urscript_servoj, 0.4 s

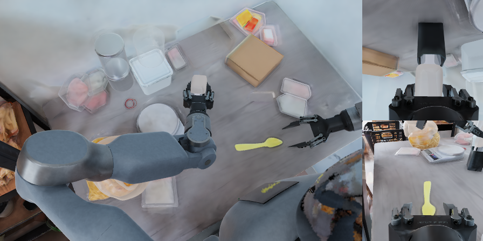R joints 22 -18 -104 105 42 35 -44, 205 -297 61, 30 81 -50, 94 -34 0, 63. L joints 148 71 -81 -115 82 23 55, 498 -112 137, 76 -49 -43, 54 84 0, 53. Camera 127 163 951, 32 -18 -93, -49 -87 0
servoj([0.3793, -0.3055, -1.8093, 1.8292, 0.7408, 0.6109, -0.7597]) # right
rq_move(99) # right
servoj([2.5789, 1.2316, -1.4202, -2.0024, 1.4250, 0.3969, 0.9677]) # left
rq_move(124) # left

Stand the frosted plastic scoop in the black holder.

rq_move(98) # right
servoj([2.5979, 1.2204, -1.4336, -1.9985, 1.4401, 0.3845, 0.9691]) # left
rq_move(162) # left
